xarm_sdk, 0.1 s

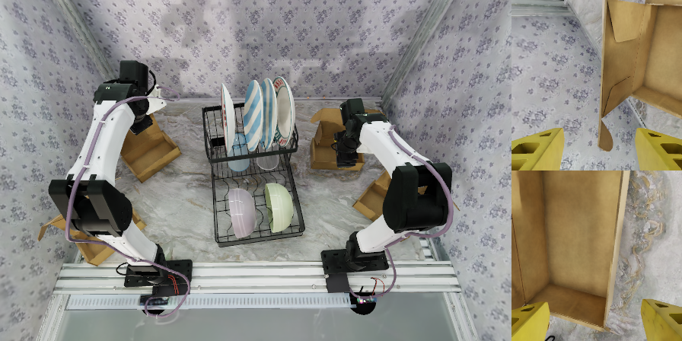R 335 -311 116, 28 -8 -96, -96 2 -28, 59. L 410 357 264, 47 46 -75, -55 -51 -66, 45. Camera -141 9 852, 50 -3 -86, -6 -100 -1
right.set_servo_cartesian([335.4, -310.8, 116.0, -163.4, -4.3, -92.7])
right.set_gripper_position(539)
left.set_servo_cartesian([410.1, 357.0, 264.0, -138.8, 0.7, -46.2])
left.set_gripper_position(408)

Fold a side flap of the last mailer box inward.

right.set_servo_cartesian([356.9, -298.3, 131.5, -152.5, -18.9, -81.6])
right.set_gripper_position(545)
left.set_servo_cartesian([409.9, 357.1, 263.9, -138.9, 0.8, -46.3])
left.set_gripper_position(409)
